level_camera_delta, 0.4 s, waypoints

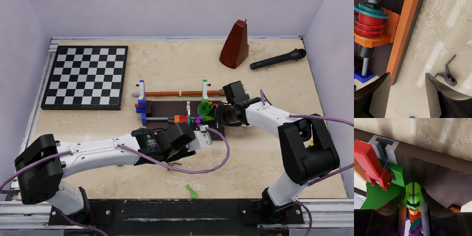R 120 919 494, -21 91 36, 0 37 -93, 18. L -23 862 374, 32 79 53, 32 43 -84, 48. Camera 957, -1 88 48, 100 1 0

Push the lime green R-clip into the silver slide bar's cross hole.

R500500500500500500486 L529505433468445499501
